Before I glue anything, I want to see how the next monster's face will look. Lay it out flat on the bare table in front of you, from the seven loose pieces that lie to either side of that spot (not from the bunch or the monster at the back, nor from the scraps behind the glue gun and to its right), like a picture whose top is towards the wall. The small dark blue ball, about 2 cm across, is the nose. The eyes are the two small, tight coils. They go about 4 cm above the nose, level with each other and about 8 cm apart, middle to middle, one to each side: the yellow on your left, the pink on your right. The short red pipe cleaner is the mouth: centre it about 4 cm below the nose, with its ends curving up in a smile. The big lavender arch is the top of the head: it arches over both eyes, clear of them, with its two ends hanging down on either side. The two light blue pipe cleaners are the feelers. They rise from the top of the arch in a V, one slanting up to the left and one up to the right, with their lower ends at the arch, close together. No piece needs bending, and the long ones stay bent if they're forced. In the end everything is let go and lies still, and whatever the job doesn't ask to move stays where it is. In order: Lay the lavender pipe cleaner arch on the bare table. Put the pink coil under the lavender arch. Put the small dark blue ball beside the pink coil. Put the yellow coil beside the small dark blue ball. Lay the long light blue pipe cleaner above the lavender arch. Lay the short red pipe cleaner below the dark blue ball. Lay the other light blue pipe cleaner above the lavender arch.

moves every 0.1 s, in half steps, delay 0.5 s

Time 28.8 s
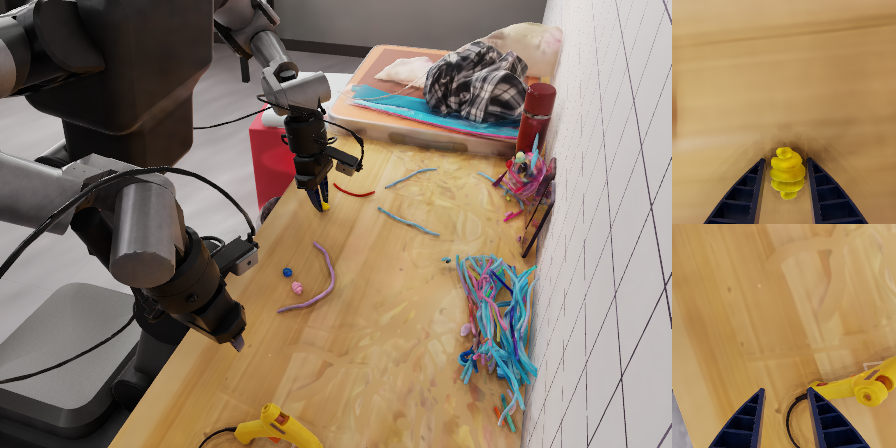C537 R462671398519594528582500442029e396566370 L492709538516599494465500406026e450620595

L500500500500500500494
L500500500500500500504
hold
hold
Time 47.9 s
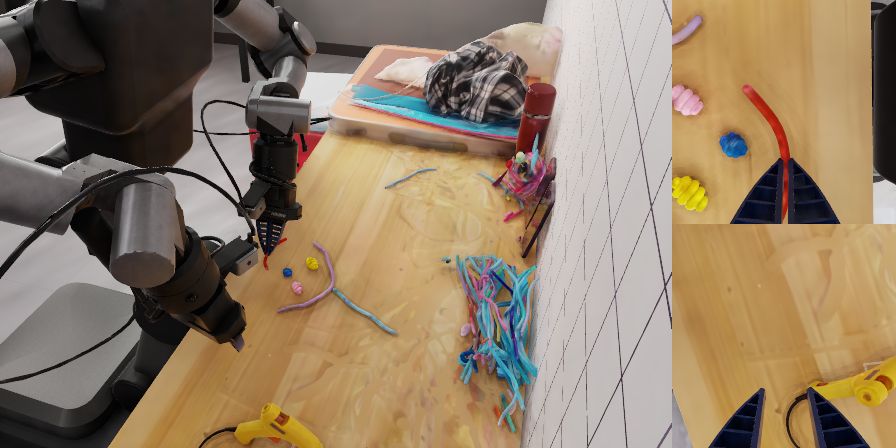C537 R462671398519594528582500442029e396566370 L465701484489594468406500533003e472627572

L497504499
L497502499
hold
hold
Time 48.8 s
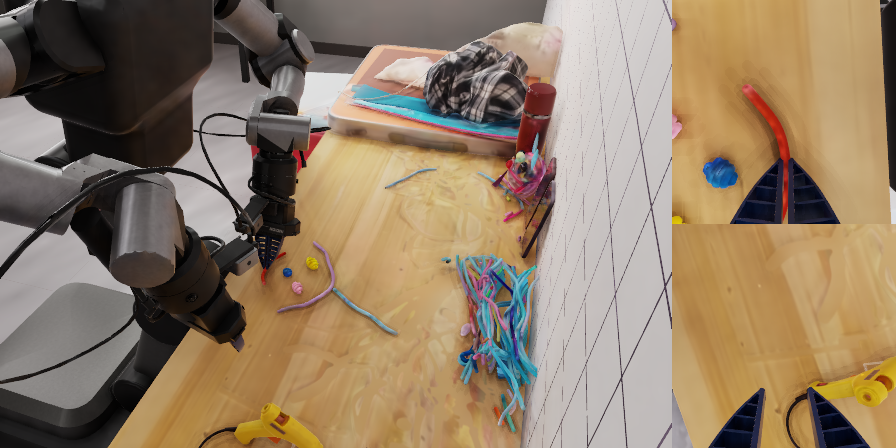C537 R462671398519594528582500442029e396566370 L465708483488594468407500536003e471629569

L511456515
L526450529502502499500
L538448545
L568462569506508494500
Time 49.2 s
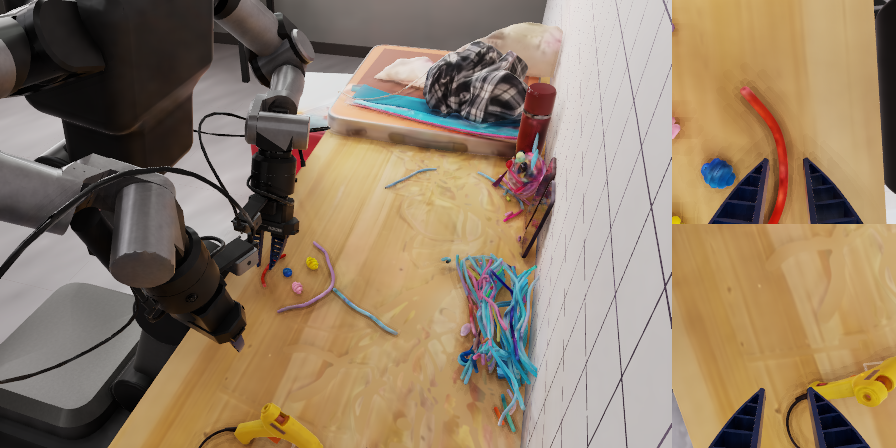C537 R462671398519594528582500442029e396566370 L464706483488594468407500536023e471629569

L582474586509512495500e532424551
L595484593510510494500e526424549
L598490594509510492500
L594494591509512492500
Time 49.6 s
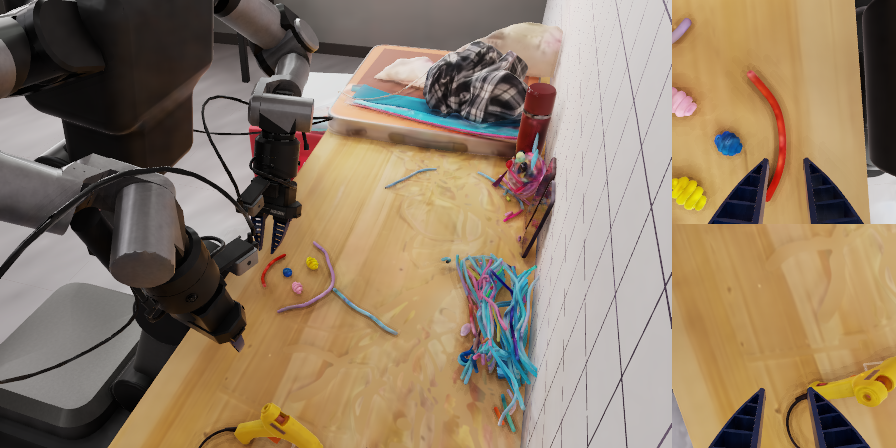C537 R462671398519594528582500442029e396566370 L466698487487594469407499537023e474624574

L595496593509510492500
L594498591509510492500
L595498593512510493500
L594498591510512494500
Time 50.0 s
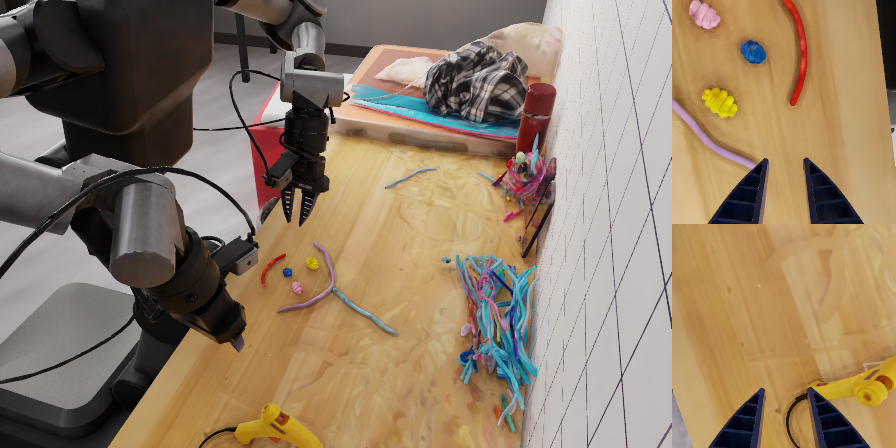C537 R462671398519594528582500442029e396566370 L481693504487596475411499545023e479610583

L595498593509512492500e498486508
L594498594509510492500e499494505
L588500592509508492500
L588502592509510492500
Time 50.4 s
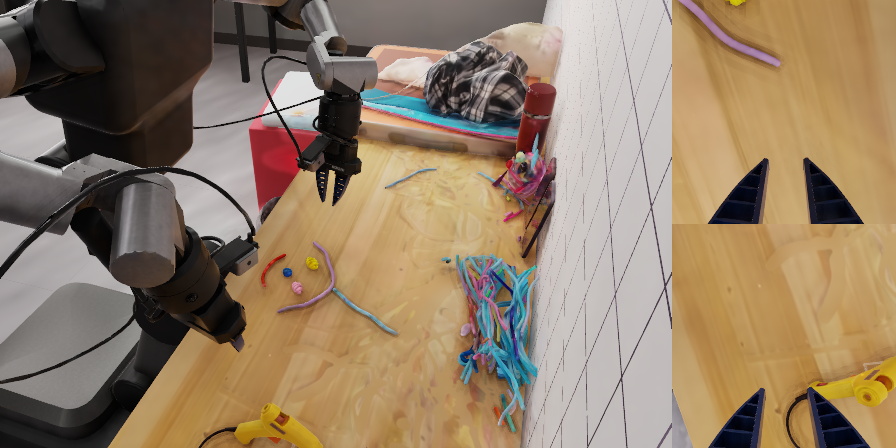C537 R462671398519594528582500442029e396566370 L499693523489598483416500554023e480601589

L592500592509510492500
L590502589508510493500
L588504585507512492500
L574504573505508493500
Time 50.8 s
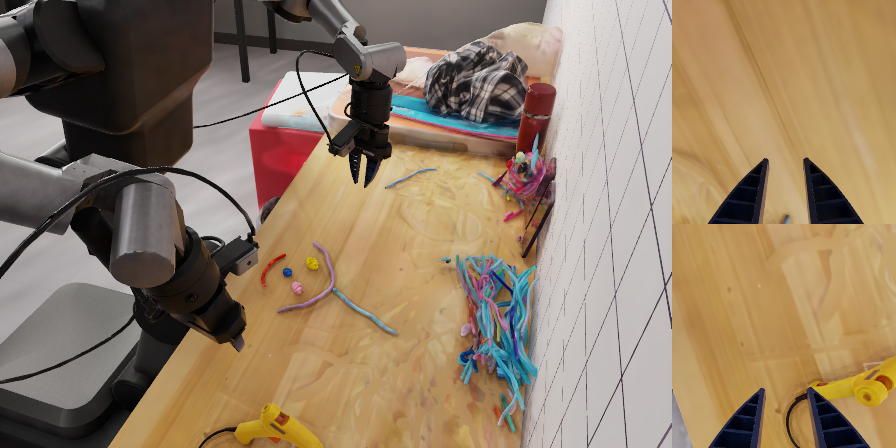C537 R462671398519594528582500442029e396566370 L517693541492599490422500562023e480598590

L563504556504506495500
L542502533
L527500519501502497500
L512500509
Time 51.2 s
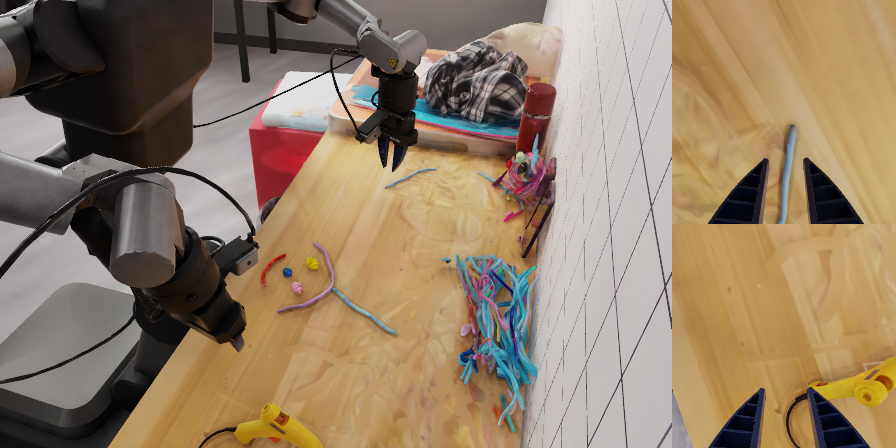C537 R462671398519594528582500442029e396566370 L535694560496600497428500570023e483598587

L505500501
L502498496
L502498496
L503498498
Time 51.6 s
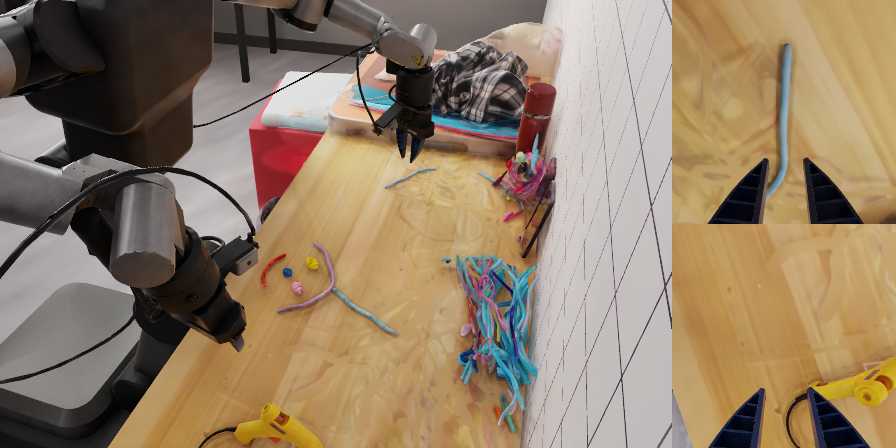C537 R462671398519594528582500442029e396566370 L546695571499600500432500573023e487600582

L503498498
hold
hold
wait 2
L502514499
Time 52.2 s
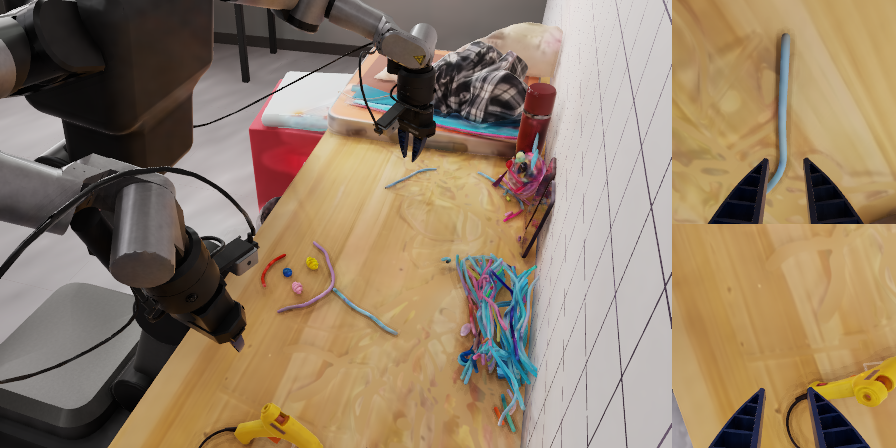C537 R462671398519594528582500442029e396566370 L547696572500600500432500573023e487600581

L504530500
L503548501
L501556502
L498548501
L499534503
L502520503
L499512503
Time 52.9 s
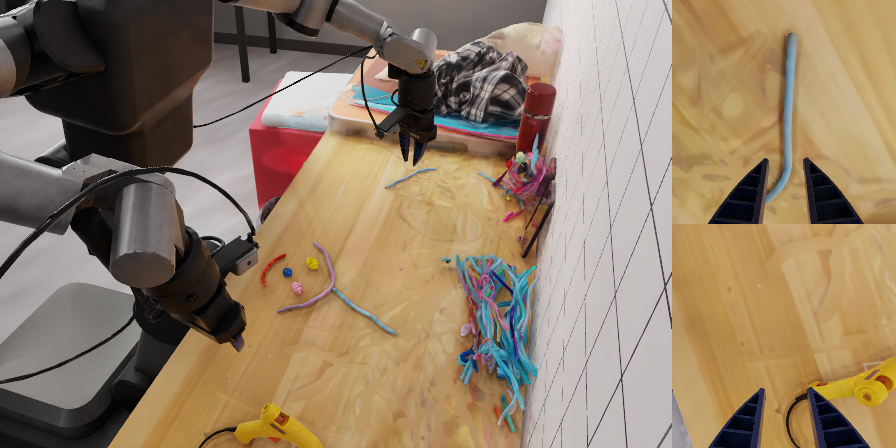C537 R462671398519594528582500442029e396566370 L548699571500600499432501573023e488602578

L500504500
hold
hold
hold
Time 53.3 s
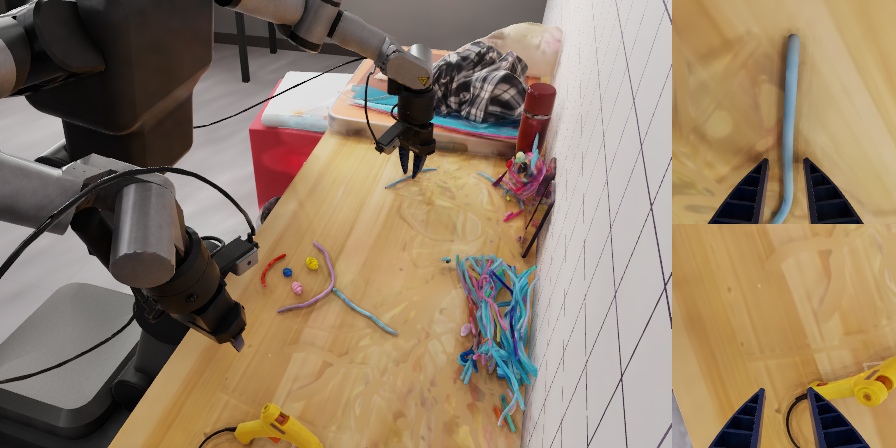C537 R462671398519594528582500442029e396566370 L548708571500600499432500573023e489607571

hold
L499502503502500499476
L499502503502500499476
L499500505500500500489
L498500504
hold
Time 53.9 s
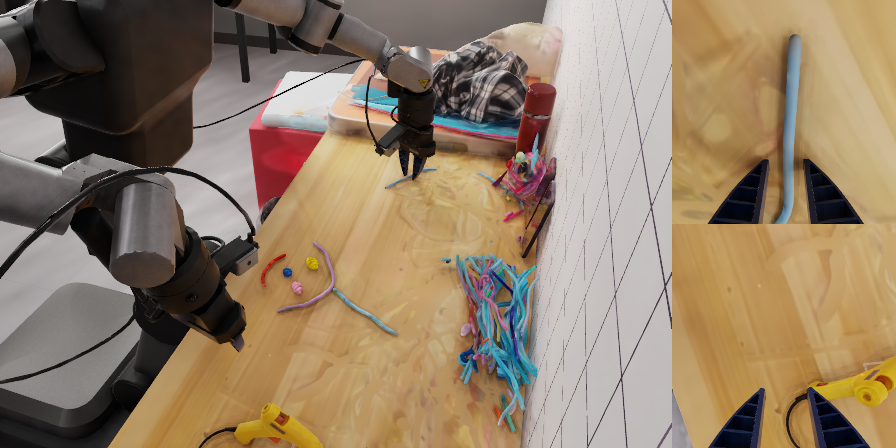C537 R462671398519594528582500442029e396566370 L548709571500600499432500573023e490608570

hold
hold
hold
hold
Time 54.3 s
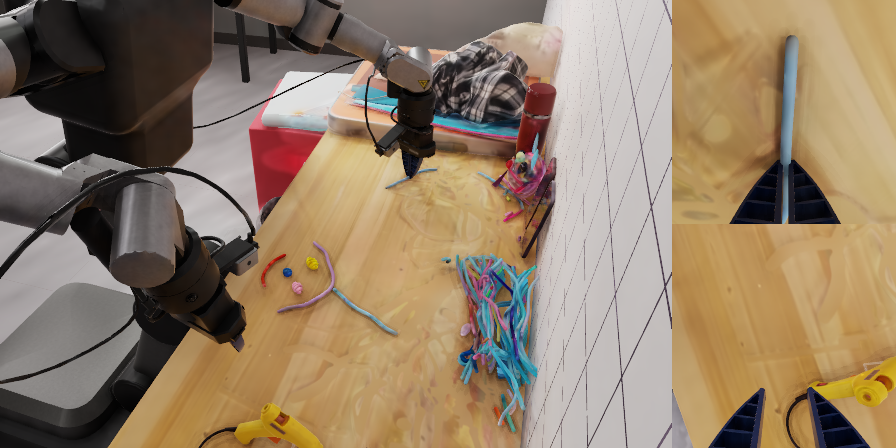C537 R462671398519594528582500442029e396566370 L548709571500600500432501573003e489608570

hold
L501488502
L500476500
L498456485
L492442470500504500498
L483448434500512500498
L474460407502514499498
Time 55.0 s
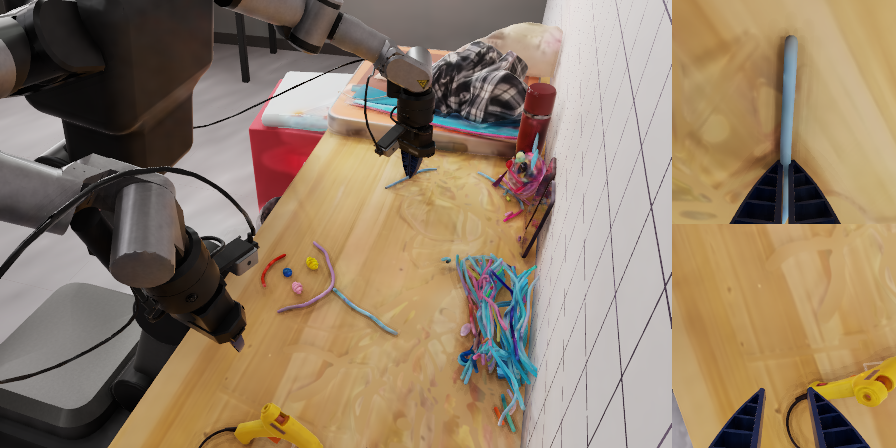C537 R462671398519594528582500442029e396566370 L547709571500600500432500573003e489607571

L467474383500518500498
L470480384500518500498
L470488381500516500498
L468494377498516501498
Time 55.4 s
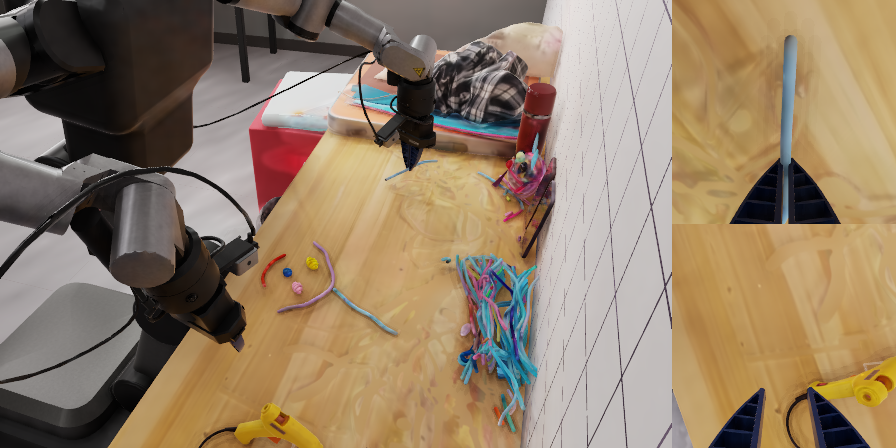C537 R462671398519594528582500442029e396566370 L546700567500600500432500574003e488603578

L468496377498518501498
L468496377499518498498
L470498376499516498498
L468500377498516501498
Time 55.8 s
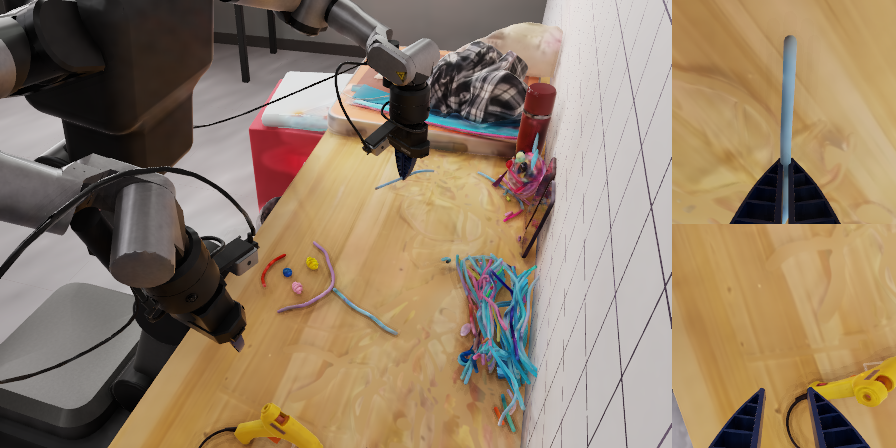C537 R462671398519594528582500442029e396566370 L540695546500600501440499580003e489601578

L469502379498516501498
L469504379500516500498
L468512380500516500498
L468516380499516498498e507502401
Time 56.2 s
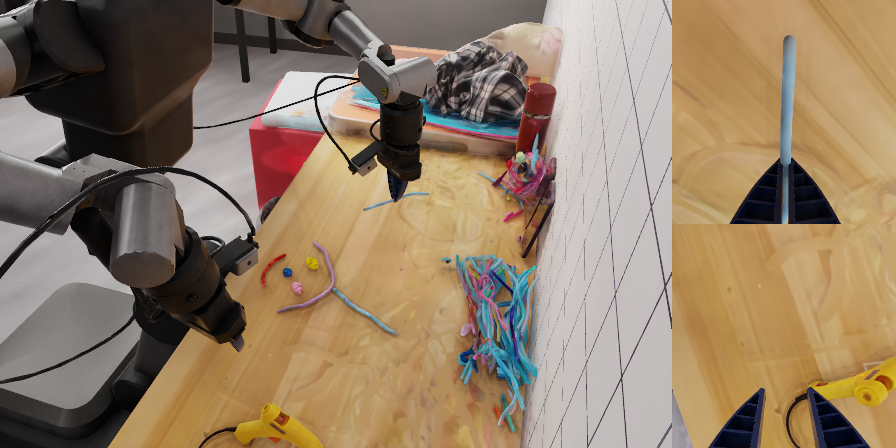C537 R462671398519594528582500442029e396566370 L534694522500600501448500586003e492604568

L474526399499512498498e501500409
L480530417500512500498
L488538451500508500498
L493538472
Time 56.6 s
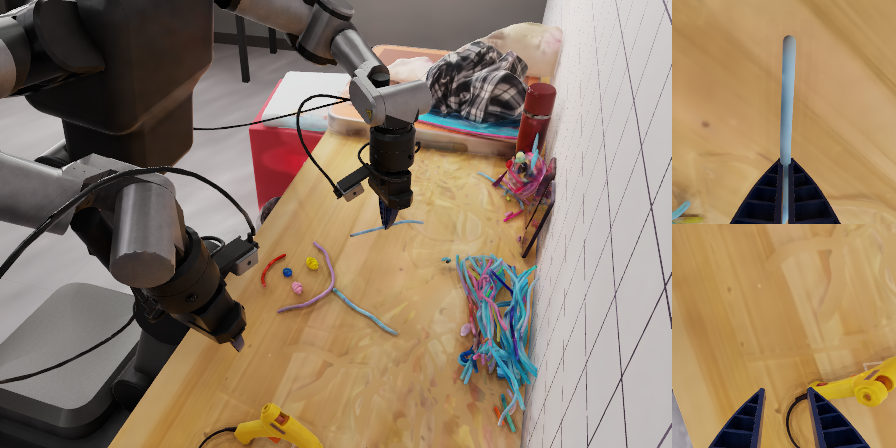C537 R462671398519594528582500442029e396566370 L527696498500600500458500591003e495608552

L499532494
L495526496
L499516498
L498510497
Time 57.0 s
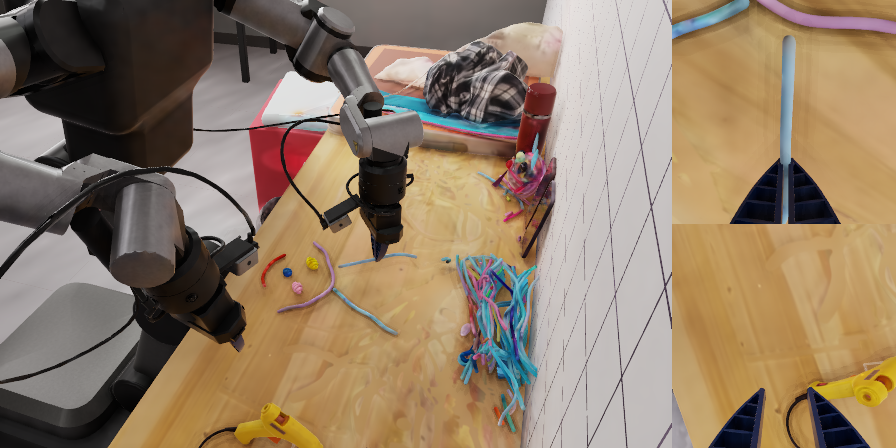C537 R462671398519594528582500442029e396566370 L522701480500600500465500594003e494610536

L499504498
L498500497
hold
hold
